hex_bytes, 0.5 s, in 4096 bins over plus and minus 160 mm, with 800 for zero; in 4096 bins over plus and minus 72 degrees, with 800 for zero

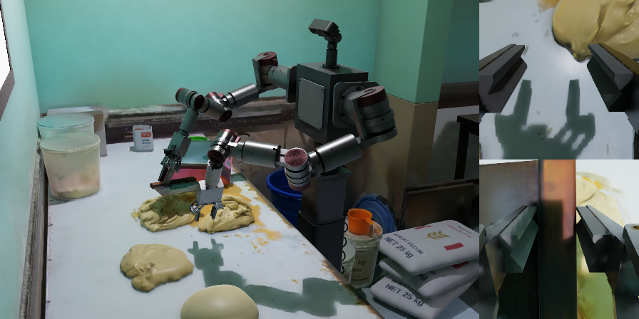R -307 756 1823, -40 88 -28, -58 0 82, 32. L -130 819 1621, -17 87 47, 94 0 34, 50. Camera 907, 0 34 94, 100 0 0

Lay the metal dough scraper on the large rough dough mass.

8CF7E9A1B801805809FFF8008008007FB80380866B
